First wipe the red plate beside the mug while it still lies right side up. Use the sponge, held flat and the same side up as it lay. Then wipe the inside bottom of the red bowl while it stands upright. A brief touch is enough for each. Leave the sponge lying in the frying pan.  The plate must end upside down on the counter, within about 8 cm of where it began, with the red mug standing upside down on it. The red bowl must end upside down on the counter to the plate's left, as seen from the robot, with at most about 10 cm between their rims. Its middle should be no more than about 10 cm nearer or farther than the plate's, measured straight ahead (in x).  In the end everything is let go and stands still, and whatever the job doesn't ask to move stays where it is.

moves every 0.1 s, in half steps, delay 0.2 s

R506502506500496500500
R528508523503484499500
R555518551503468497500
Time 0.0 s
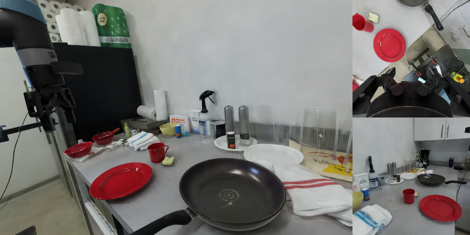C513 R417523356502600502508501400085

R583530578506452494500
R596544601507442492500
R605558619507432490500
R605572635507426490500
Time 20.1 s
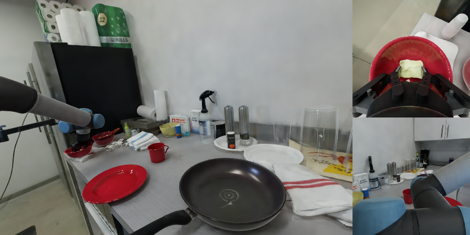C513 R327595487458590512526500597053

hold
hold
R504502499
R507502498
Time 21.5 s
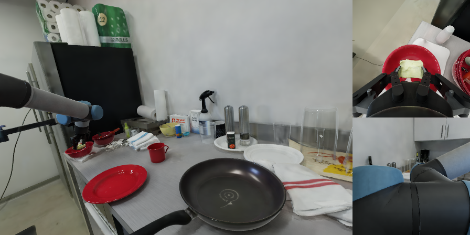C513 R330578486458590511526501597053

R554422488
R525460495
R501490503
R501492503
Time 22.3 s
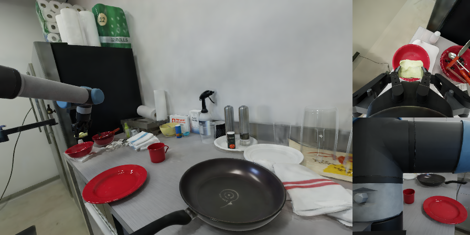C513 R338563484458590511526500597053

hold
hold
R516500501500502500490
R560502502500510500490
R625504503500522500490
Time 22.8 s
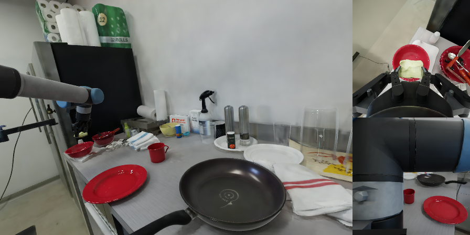C513 R339563484458590512526500596053

R692506495499534497490
R751508482499546497490
R798512457499554497490
R706508466498538499490
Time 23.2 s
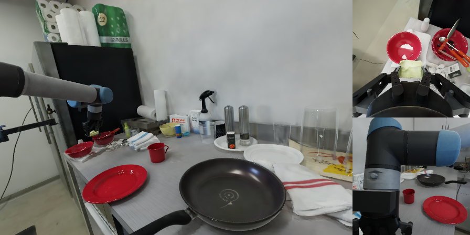C513 R368564484462590518543500590053

R723510442498542499490
R759510409497550497490
R732512415499546497490
R733510390496546499490
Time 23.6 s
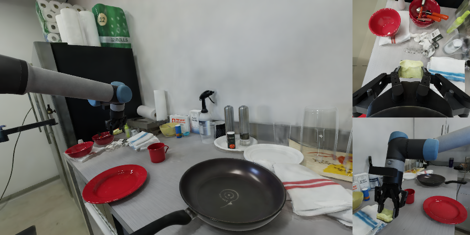C513 R420566471471591529571500571053

R751512354498554499490
R726512365498548499490
R708512345498548499490
R711512312496552499490
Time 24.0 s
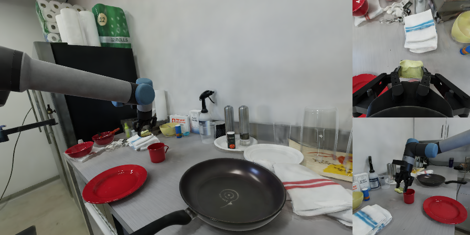C513 R458567450480591535587500549053

R687510330496548499490
R662510322498546499490
R653510305498546499490
R634508324498540499490
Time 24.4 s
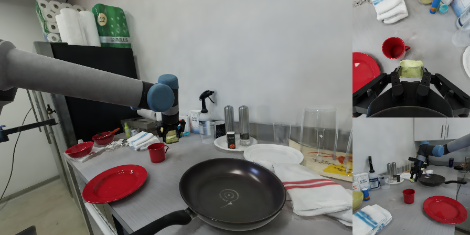C513 R486569424490592538597500526053

R606508334498536499490
R591508336497536501490
R609510293497546501490
R572506342498534499490
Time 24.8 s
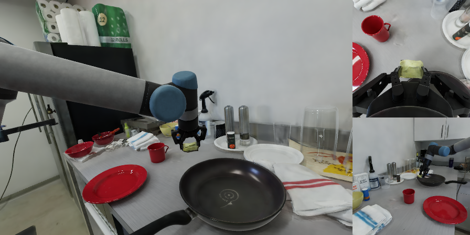C513 R511571389501592538600500498053

R540506399500520500490
R516502457500508500490
R504502489
hold
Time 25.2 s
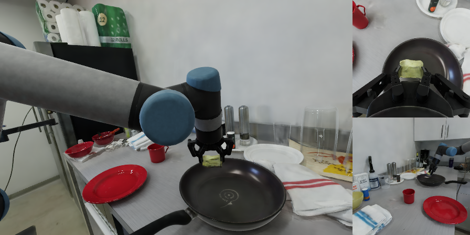C513 R521571368506593537599500483053

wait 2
R509552497
R522646490
R523686486
R512628489
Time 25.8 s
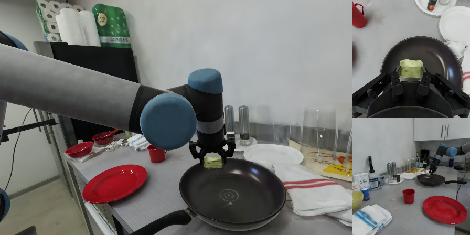C513 R523579367507593537599500483053

R501544496
R498506499
R498506499
R498504499
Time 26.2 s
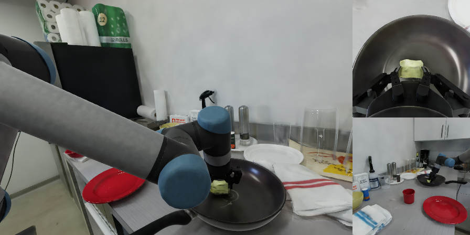C513 R524595366507593537599500483053

R498504499
hold
R500502500500500500522
R500502500500500500522
R500500500500500500522
R500500500500500500516
R498462499
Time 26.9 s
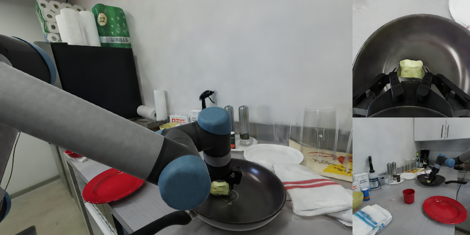C513 R524595366506593537599500483071

R497422501
R484392505500500500481
R472390510500500500481
R460392515501500498462
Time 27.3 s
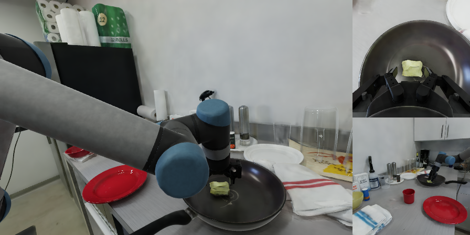C513 R523586366506593537598501483074

R459394517501500498477
R473428513501500498481
R487464508
R499490504
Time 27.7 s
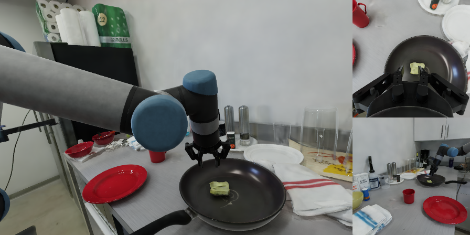C513 R516569368506593537598501483036

R499492504
R499492502
R499492502
R499492502
R499494502
hold
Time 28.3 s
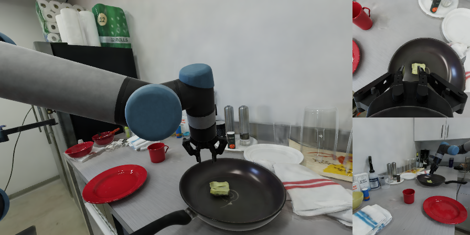C513 R516569368506593537598501483036

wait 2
R496500507
R482500524505498504500
R459500550512494510500
R434500578520490517500
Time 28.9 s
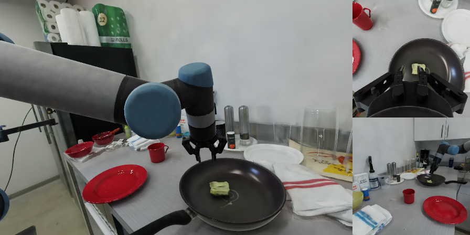C513 R515568370506592538599501483036

R410498602525488520500
R387492620532488525500
R367484632537486530500
R350474640539486535500
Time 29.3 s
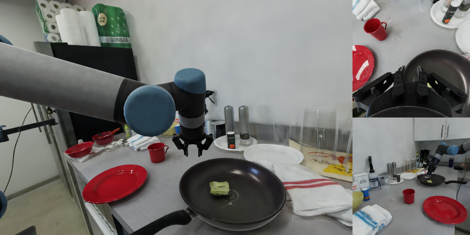C513 R498567389490584553598517492036

R338464642542486540500
R329454639543488543500
R326442634546492548500
R325432624545494550500
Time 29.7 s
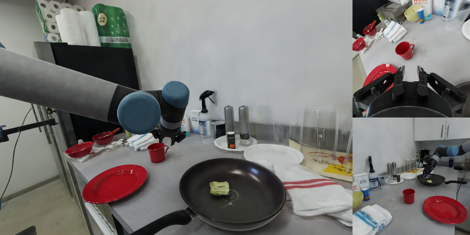C513 R473561412469565569592538505036

R331424613544498554500
R339420601540500554500
R352420590537502556500
R367422578535506557500
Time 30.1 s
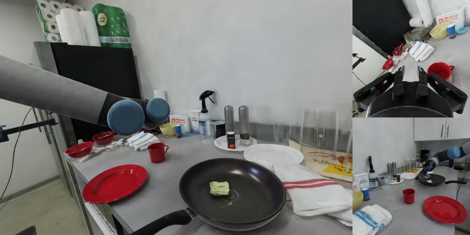C513 R443547433452531582576561521036

R386426565531510556500
R402434553525512554500
R417444543522514551500
R430456535519516548500
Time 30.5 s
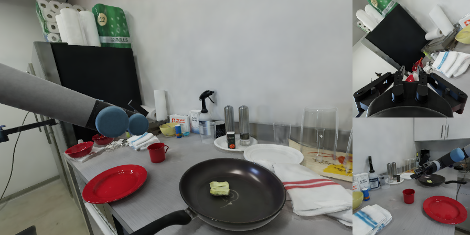C513 R421533446452497587553579532036

R444466526515516545500
R456476520511516539500
R466486515508514536500
R474494509504514528500
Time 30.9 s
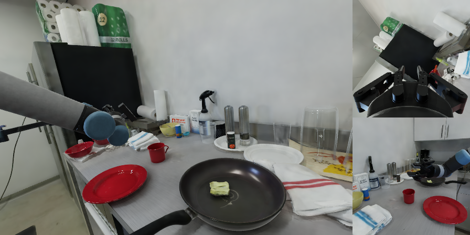C513 R410526451464475590532587537036

R481500507503512524500
R486502504501510517500
R493504502501506511500
R496504499
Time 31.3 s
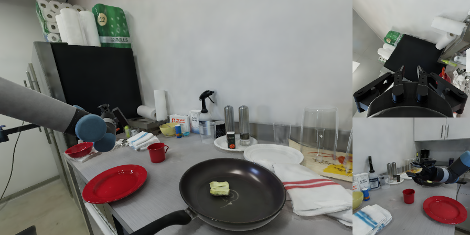C513 R407525453476468592521591537036

R498504499
hold
hold
hold
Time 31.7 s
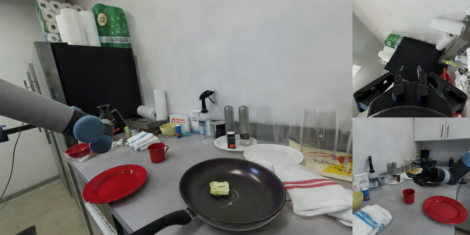C513 R406525453478468592520591536036

hold
R496502501500502506500
R494504500500506513500
R489506501500510519500
R487508500501514523500
R484514497500518527500
R483522493499522531500
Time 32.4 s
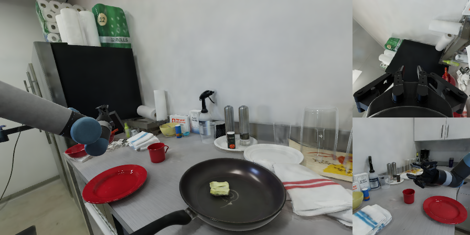C513 R405526453486466593513592536036

R485534487496524532500
R485546481493528536500
R484558472489530536500
R483570461487534536500
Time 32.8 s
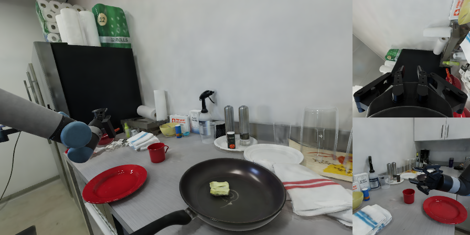C513 R402531451507467594499594533036

R483580448484536533500
R483590434480538531500
R481596421477540528500
R481602406473540525500
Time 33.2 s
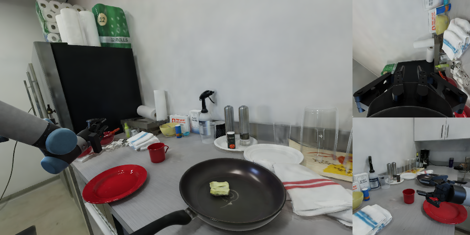C513 R399547441537483591484596524036

R479604393471540520500
R481600381467538517500
R479592374467538513500
R480582368468536509500
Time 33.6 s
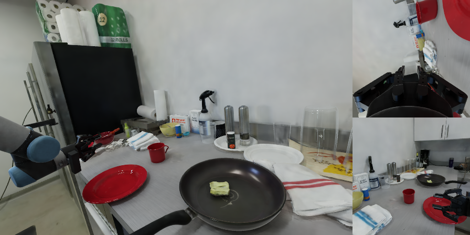C513 R396564424557502582477596513036

R481572366469534505500
R483562367470532501500
R487548374471528499500
R488538383474524496500
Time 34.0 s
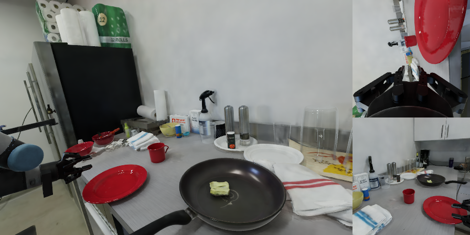C513 R393577401573520565474597499036

R492526399478520495500
R492520418483516495500
R496512440486512498500
R497508461492508500500
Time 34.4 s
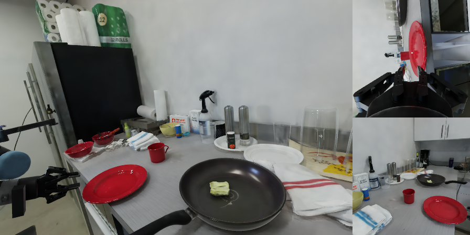C513 R391583380582527550476596488036

R499502483
R499502496
hold
hold
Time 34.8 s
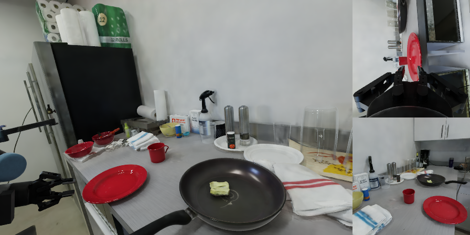C513 R391583377583528548476596486036

hold
R502512501
R504522501
R504532501
R506532502
R508532502
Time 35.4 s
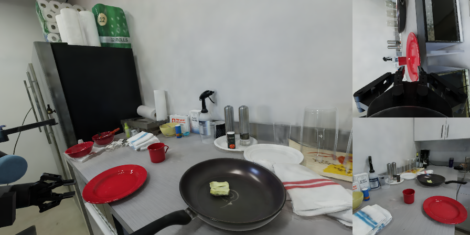C513 R391587377583528548476596487036

R511530504
R517526507498500499494
R522522511498500499494
R525516514500500500492
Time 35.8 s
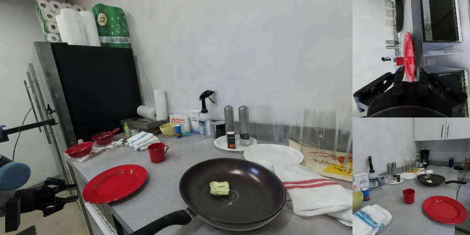C513 R393591378583528548476596487036

R525514514
R527512515
R527512515
R522510511
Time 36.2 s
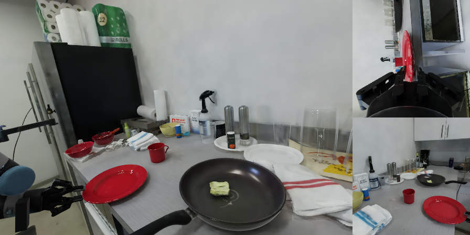C513 R397594380583527548476596487028

R516508509
R509506505498500499472
R505504504498500499472
R502502501500500500473
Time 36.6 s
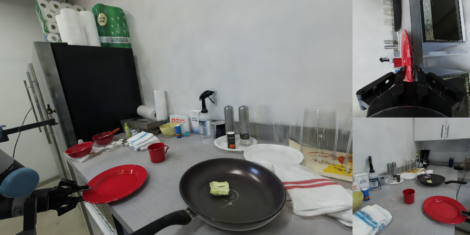C513 R400595382583528548476596487027

R502500501500500500488
hold
hold
hold
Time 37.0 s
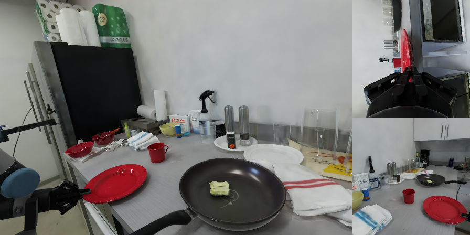C513 R400596382583528548476596486004

R502500501
R502462501
R502426501
R511396497508506488496
R521398494512512474496
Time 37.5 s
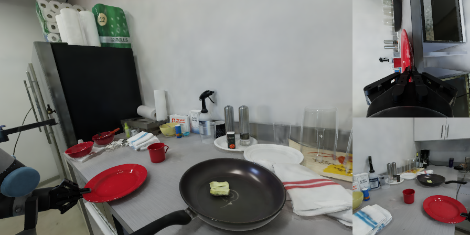C513 R401588382584527547476596486004

R528404492517518466496
R526408489515518465496
R526412489518518464496
R526412489516518463496
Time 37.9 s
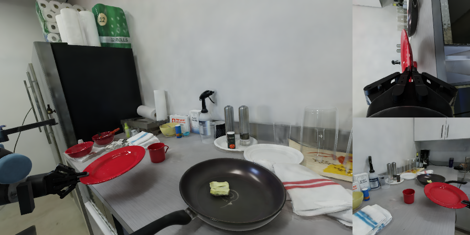C513 R405573381591509541492600496004

R517444493512512476496
R506474495503506490496
hold
hold
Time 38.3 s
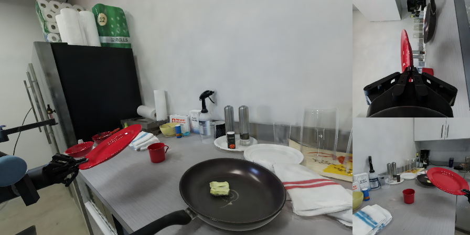C513 R408562380594491534508600503004

hold
R500500500543496516496
R500500500585492531496
R500500500619488543496
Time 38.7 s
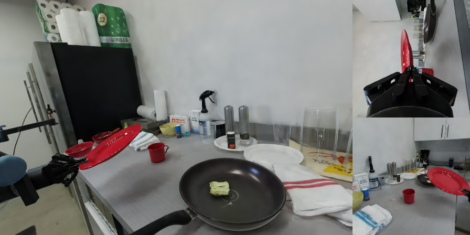C513 R408562379594491534507600506004

R500500500617488541496
R500500500617488543496
R498500499617490543496
R498500499617488543496
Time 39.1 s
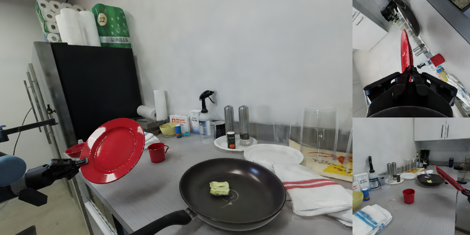C513 R408561380594491534481568571004

R500500500617490543496
R502502501617488543496
R500502500617490543496
R500500500617490543496
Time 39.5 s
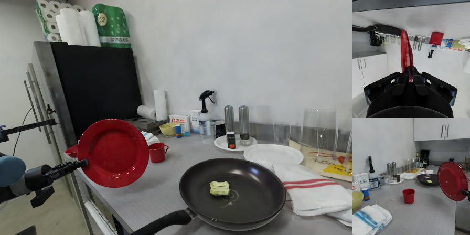C513 R408561379594491534465486593004

R500500500617490543496
R500500500619488543496
R499500502617488541496
R500500500617490543496
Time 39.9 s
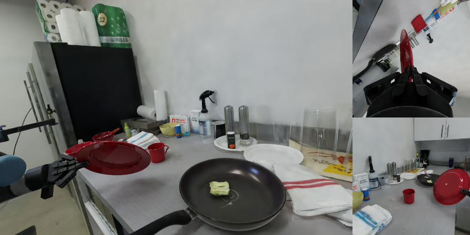C513 R408561379594491534471427562004

R500500500617490543496
R500502500575494528496
R499500502532496512496
hold
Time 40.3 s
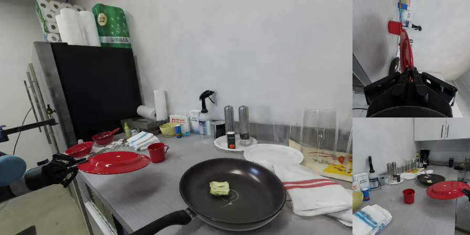C513 R408561379594491533492400497004

hold
hold
R501506503
R503524505
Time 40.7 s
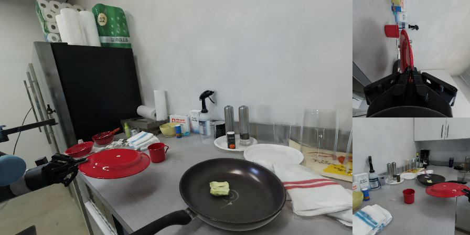C513 R408561379594492534492400497004

R503546509501500498496
R503568509
R502580507501500496496
R500586500
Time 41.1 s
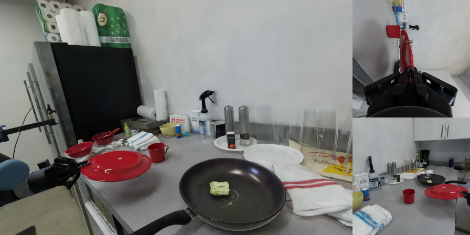C513 R409570381594490534491400497004

R497582495501500496496
R497572491
R495558488
R497538491
